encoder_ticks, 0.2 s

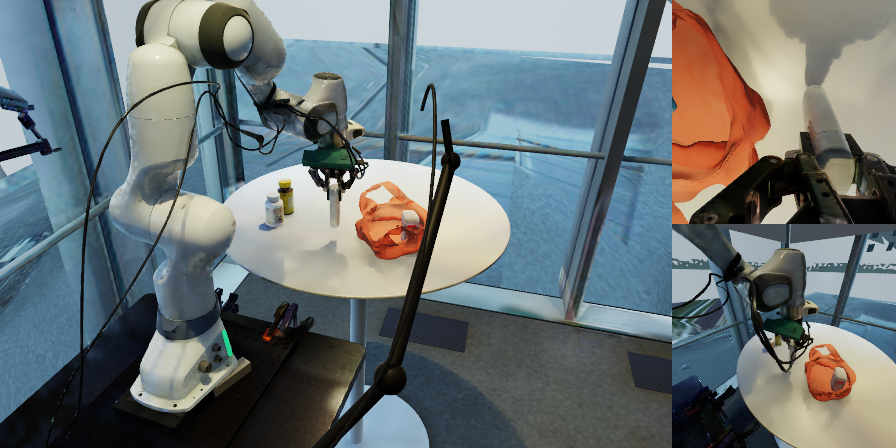R joints -7 7 -5 -133 5 147 -25, 543 -113 146, 16 2 -99, -16 99 0, 28. Camera -706 -585 782, 82 31 -48, 35 -94 -1
1968,2125,1988,533,2105,3717,1768,28

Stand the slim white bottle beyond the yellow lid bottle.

1970,2066,1984,563,2083,3627,1788,1
